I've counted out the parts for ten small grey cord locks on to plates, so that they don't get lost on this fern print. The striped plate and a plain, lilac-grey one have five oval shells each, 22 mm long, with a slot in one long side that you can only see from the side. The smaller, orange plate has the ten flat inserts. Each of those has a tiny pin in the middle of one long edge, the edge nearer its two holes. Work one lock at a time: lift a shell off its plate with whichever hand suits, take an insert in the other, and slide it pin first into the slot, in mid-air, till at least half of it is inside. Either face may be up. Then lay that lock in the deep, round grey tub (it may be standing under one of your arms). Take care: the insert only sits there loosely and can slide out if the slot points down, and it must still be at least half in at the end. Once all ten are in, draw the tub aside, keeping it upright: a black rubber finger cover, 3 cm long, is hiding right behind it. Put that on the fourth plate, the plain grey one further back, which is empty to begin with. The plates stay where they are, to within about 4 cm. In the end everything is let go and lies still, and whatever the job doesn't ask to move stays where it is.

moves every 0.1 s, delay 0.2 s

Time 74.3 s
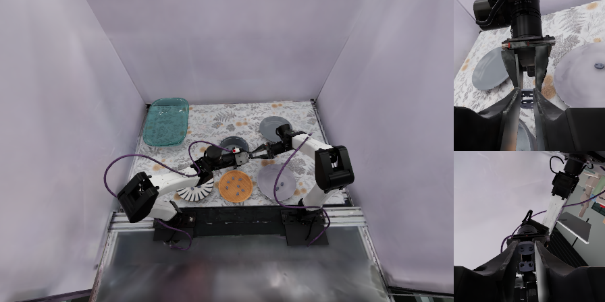C559 R523693357409540487527533410020 L525679353595508530524541412015

R500499502
R500499502
R500500502
hold
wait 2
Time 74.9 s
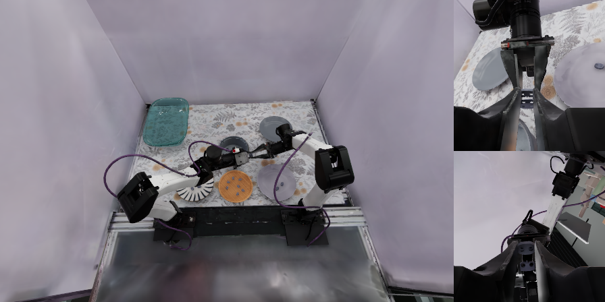C559 R523692358409539487527534410020 L525679353595508530524541412015

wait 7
L499501501
L498502501
L498503502
L498505501
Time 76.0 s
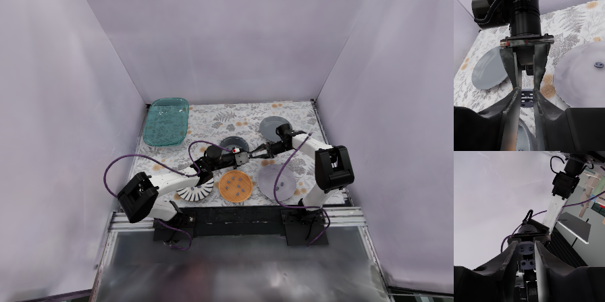C559 R523692358409539487527534410020 L525679353595509530524541412015

L499506500
L499507500
L499509500
L499511500
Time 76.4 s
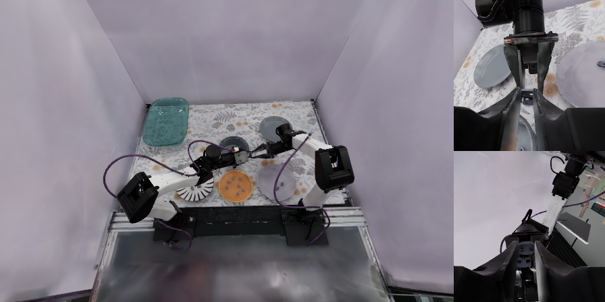C559 R523692358409540488527534410020 L524679354595509531525541412015

L499513499
L500516499
L500519498
L500520498498501502490
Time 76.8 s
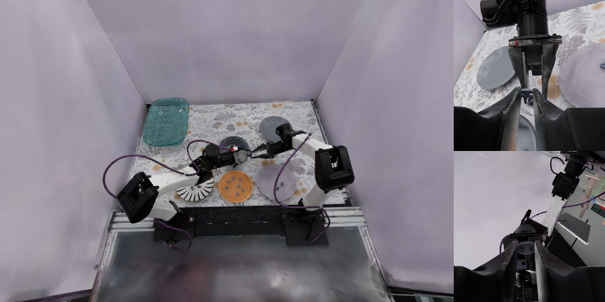C559 R523693358409540488527534410020 L524678355595506531526542413015

L500519497498501502490
L500518497498501502490
L500518498498501502490
L500519498498501502490
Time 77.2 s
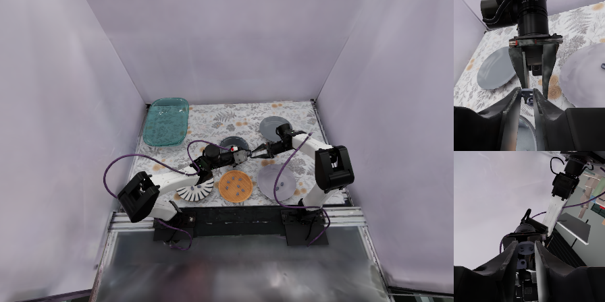C559 R523693358409540488527534410020 L524678355595506531526542413015

L501517498498501502490
L501509498
L500505499
L500504499
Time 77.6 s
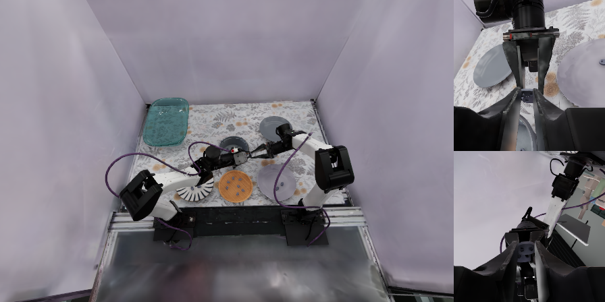C559 R523693358409541488527534410020 L524682355595507531525541412015

L500504499
L500504499
L500504500
L500504500
L500504500
L500504500
L500504500
L500503500
L500504500
L500503500
L500503500
L500503500
L500503500
L500503500
L500503500
L500503500
L500502500
L500502500
L500502499
L500502499
L500502499
L500502499
L499502500
L499502500
L499502500
hold
L500499498
L501497497
L501496496
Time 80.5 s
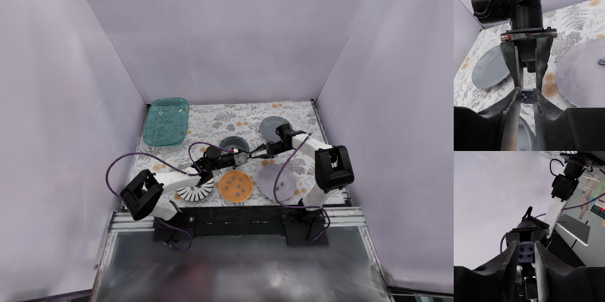C559 R523693358409541488527534410020 L524682354595507530524541412015

L501495497
L500492498
L500493498
L500493499
L499494499
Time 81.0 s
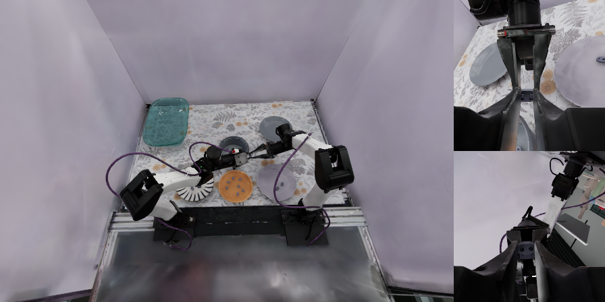C559 R523693358409540488527535410020 L524683354595509530524541412015

L499496500
L499497501
L499498501
hold
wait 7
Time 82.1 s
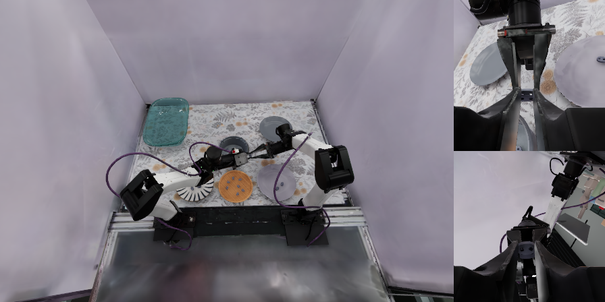C559 R523693358409540488527535410020 L524684354595509530524541412015

hold
hold
L500499500500501500514
L500499500500501500512
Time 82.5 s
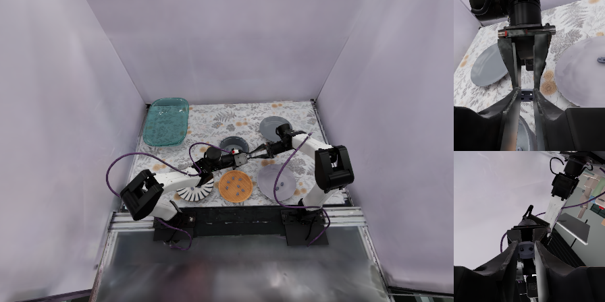C559 R523693358409540488527535410020 L524683354595508530524541412015

L499498499500501500511
L497496501
R506505504505498493490 L488490496502502505500
R512510507509495486490 L480484490504505510500
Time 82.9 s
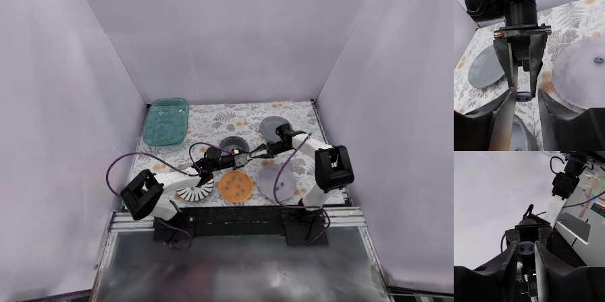C559 R523693358409540488527534410020 L524684353595509528523541412026

R512514518513495479490 L475479487506508515500
R513521526515496474490 L477474485508511518500
R510531526514496469490 L484464483511515517500
R507534525514496467490 L485463481513517517500
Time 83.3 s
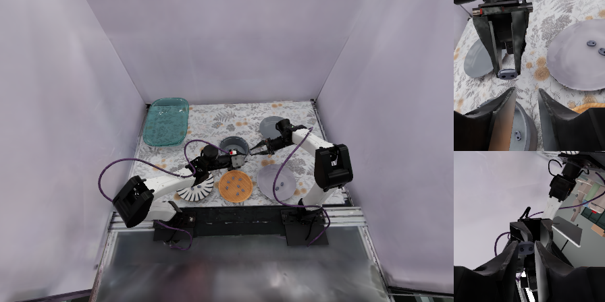C559 R523689360410542487531540414020 L519685351595518526517541411026

R502532523516494466490 L484473478512518518500
R499530521517493466490 L482482477512518519500
R498528520517493466490 L483493477512518519500
R500528522517494466490 L484499479513518518500
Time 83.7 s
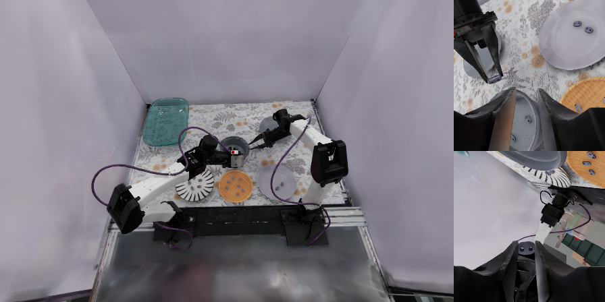C559 R523690369420560493542546422020 L515678348593534516497548412026

R502528524518494465490 L487505482513519517500
R502527525519494465490 L492509485513520517500
R503527527520494465490 L495511489513519517500
R504527527520495466490 L497511491514519516500
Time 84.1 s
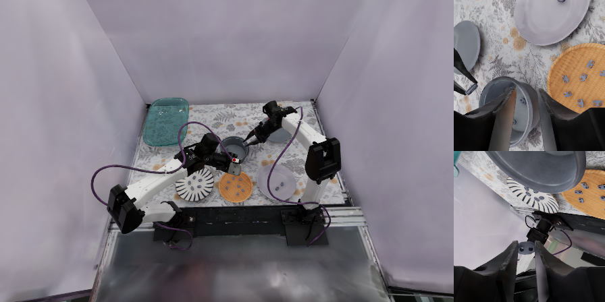C559 R517691375437577500559549436020 L508683342583556504471550418026

R505528529521495466490 L497510493515518516500
R505529531522495466490 L497509496515518516500
R505530532523495466490 L498509498515518516500
R505530533523495466490 L499510500515518516500
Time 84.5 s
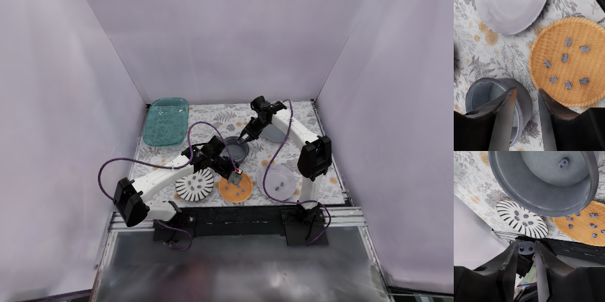C559 R512692380451587510572546448020 L506692338571570495450545426026

R507531533524496466490 L499511500515517515500
R508531535525496466490 L499511501515517515500
R509531534526496466490 L500510502515517515500
R509529536528496467490 L501510503515517515500
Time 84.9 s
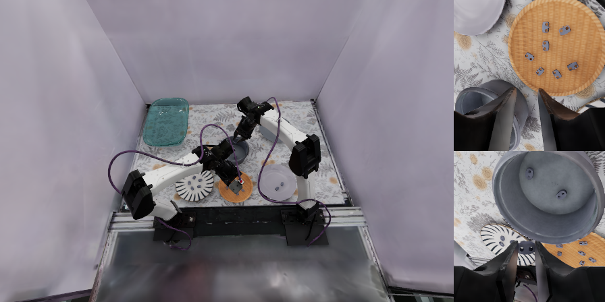C559 R507698385470593523586537464020 L504701335552585489428536441026

R509528536529496468490 L501510504515518515500
R510526536530496468490 L501511504514517516500
R507531529527496471490 L502510505514517515500
R506538522524496473490 L503508505513516514500
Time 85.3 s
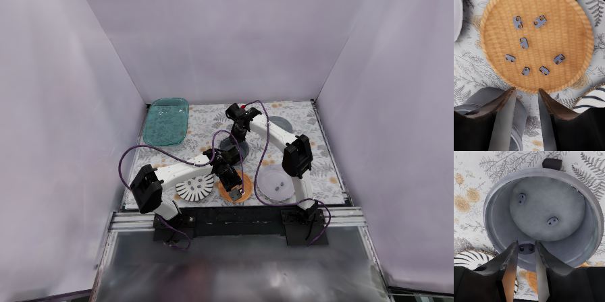C559 R504704389486591539594524477020 L501710333532594489413524456026

R508544516518498477490 L503505505512514511500
R512543514514499480490 L505501506510512508500
R515536515512501484490 L506497507509509505500
R518531516511503485490 L507496506508508503500
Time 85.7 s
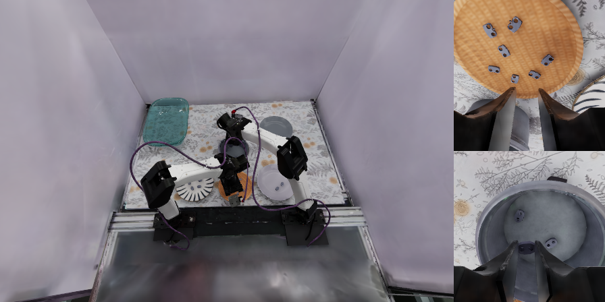C559 R501713390495586550598513488020 L500718333514599493405511470026

R518527514510503487490 L508495506507507502500
R517524513509503487490 L509495505506507501500
R517522511508503487490 L509494504505506500500
R518520511508503487490 L509493504505505499500
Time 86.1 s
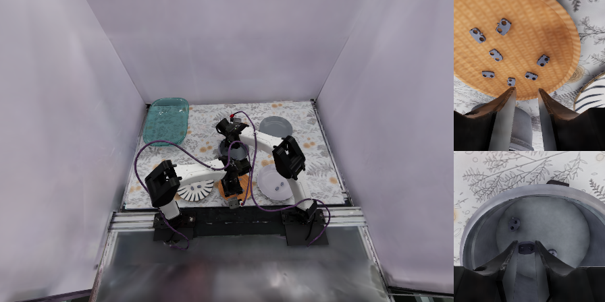C559 R501720391497585552599510489020 L499720333506600496403505476026

R519520510507503487490 L510493503505505499500
R520521509507503486490 L509495503504505500500
R520520509507503486490 L509495503504505499500
R520520509507503486490 L509495503504504499500
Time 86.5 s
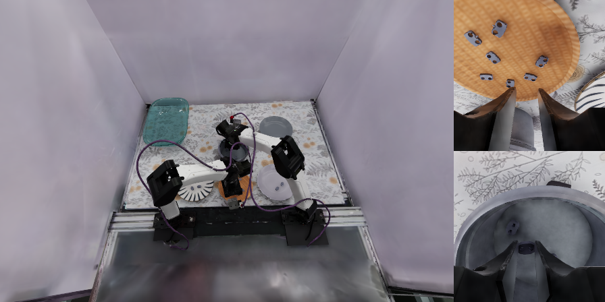C559 R501723391497585552599510489020 L499722333504600498402503478026

R521520509507503486490 L509494503504504499500
R520518509507503487490 L510494503504504498500
R520516509507503487490 L510493503503504498500
R520514509507503487490 L510492504503503497500
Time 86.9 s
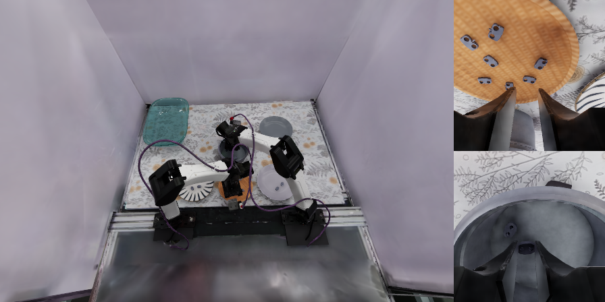C559 R501725391498586552599509489020 L499723333501600498402501480026

R519513509507503487490 L510491503503503497500
R520513509507503487490 L510491503503503497500
R519513509507503487490 L510491503503503497500
R519511509507503488490 L509492503502502497500
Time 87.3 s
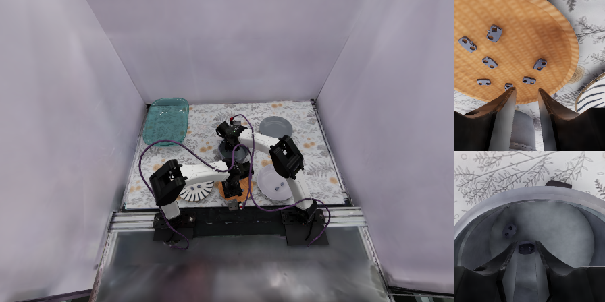C559 R501726391498586552599509489020 L499723333500600499402500481026

R516505509507503490490 L506493503502501497500
R512498509507503492490 L503496502
R510496508506503494490 L501498501
R508496506504503496490 L500498500
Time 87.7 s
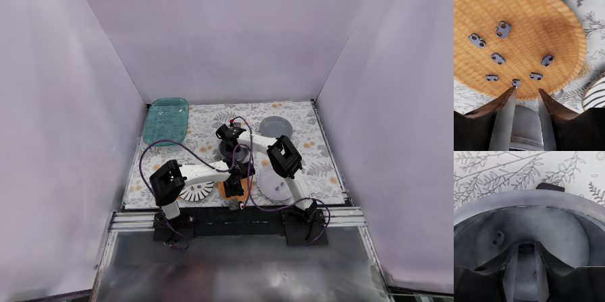C559 R504730391504585553599502489020 L501722334502600501401502483026

R505497504503502498490 L500498500
R503498502 L500498500
L500498500
hold
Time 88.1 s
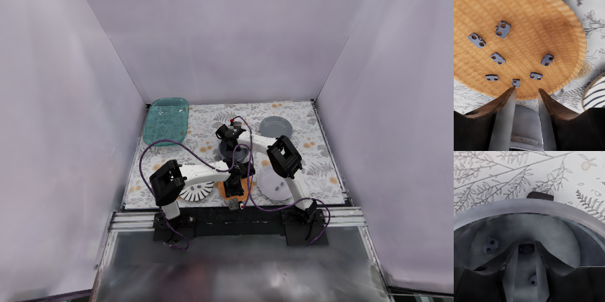C559 R506729393508582557599499487020 L501722334502600501401502483026

hold
hold
hold
hold
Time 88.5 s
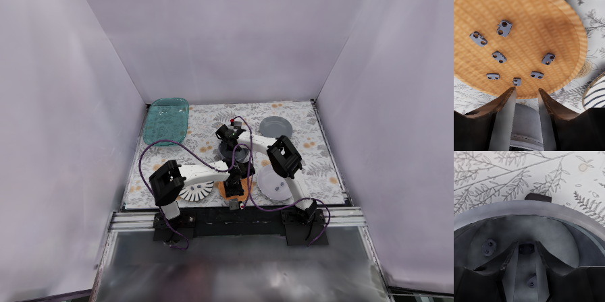C559 R506729393509581557599498487020 L501721334503600501401503483026

R499498500
R499498500
R499498500
R499498500
R499498500
R499498500
R499498500500500501514
R499498500500500501510
R499497500500500501509
R499497500
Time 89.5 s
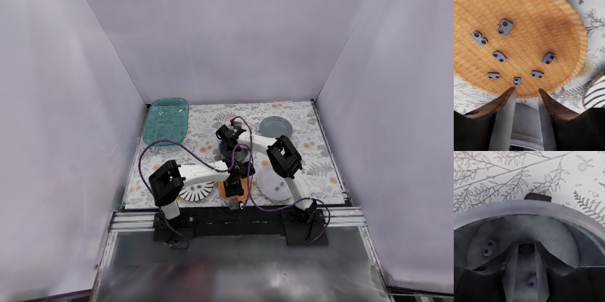C559 R506729393509582557599498487025 L501721334503600501401503483026

R501489497498499499504 L507503504
R503482493497499497500 L516506509
R504469491497496497500 L522507513500499499500
R501456491498493498500 L527510515
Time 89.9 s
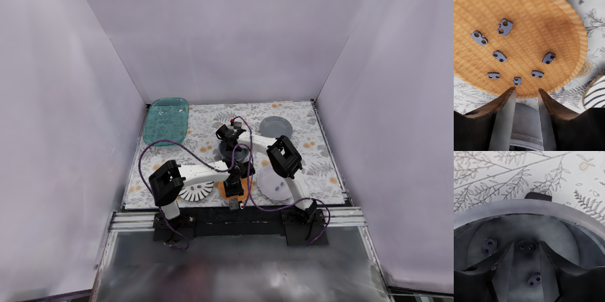C559 R507729392509582556599497487031 L501721334503600501401503483026

R504444492501490501500 L524511513
R509438492502488502500 L521510513500499500500
R510447494502489502500 L516509511
R521459491501488500500 L513508510499498501500
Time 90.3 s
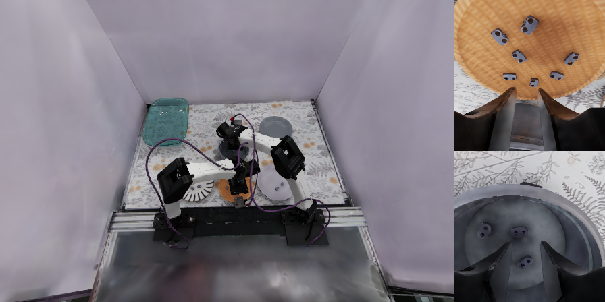C559 R508721390508583555600496492033 L507723337504600502402504483026

R531474487499488498500 L511508509
R539482487498488497500 L511508509
R540481489500489499500 L508509508
R538479490502488501500 L507508508
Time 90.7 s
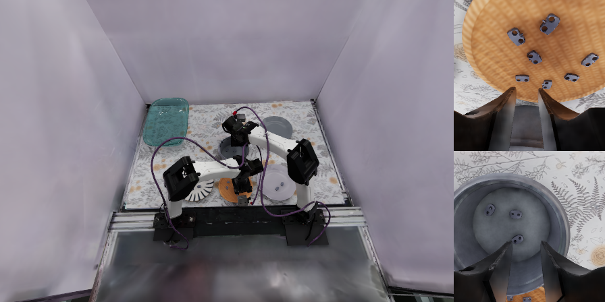C559 R513708386500582557600499503033 L511725339504600502402504483026

R539483488503487501500 L507507508
R528488493502489501500 L506506508
R527493493502489501500 L505506507
R527498492501489501500 L505506507
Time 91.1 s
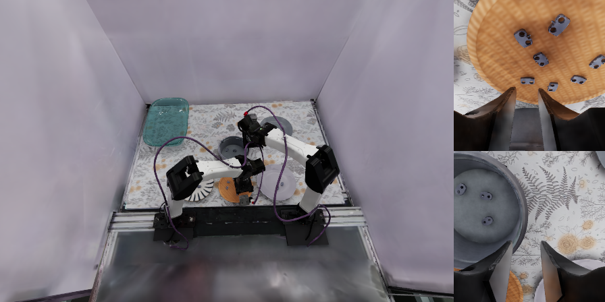C559 R526703381495583556599499512033 L513726340503600501402504483026

R536503486500488500500 L505506507
R537503482501488500500 L505506507
R534502481502486500500 L504505507
R527503481501486500500 L504505506
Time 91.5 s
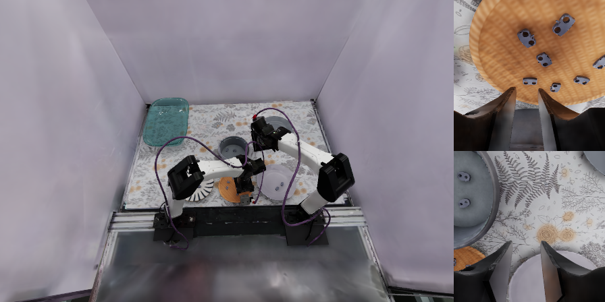C559 R537703377490583555598499519033 L513726340503600501402503483026

R524507479501486500500 L503504506
R522510476500486500500 L503505506
R520513474500486500500 L502504505
R518513472500486500500 L501503503
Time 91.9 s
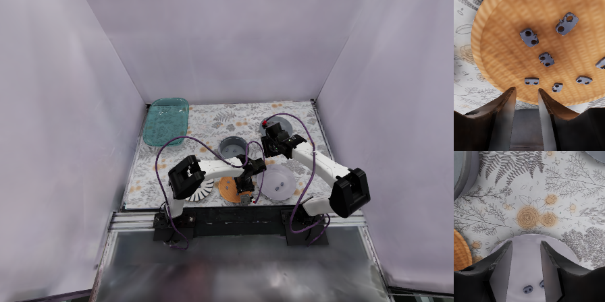C559 R548704369485583554596499529033 L514727341503600501402503483026

R515514471501486501500
R513515470500486501500
R511517469501487501500
R509519469501488501500
